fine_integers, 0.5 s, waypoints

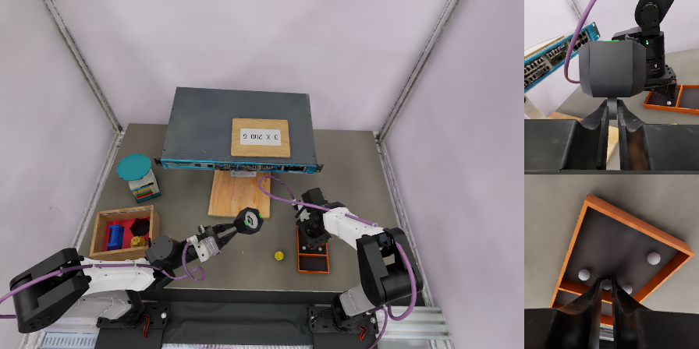R 224 -232 21, 15 8 -99, 41 -91 -1, 11. L 196 2 231, 39 -89 24, -79 -46 -40, 9. Camera -140 -46 964, 57 -1 -82, 2 -100 3
22442,-23204,2138,-30202,-6508,-2578,1078,19585,175,23106,11638,-11760,19677,899

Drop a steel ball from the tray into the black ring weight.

19141,-16330,21669,-25794,-9237,-6469,472,19584,174,23107,11636,-11761,19678,0
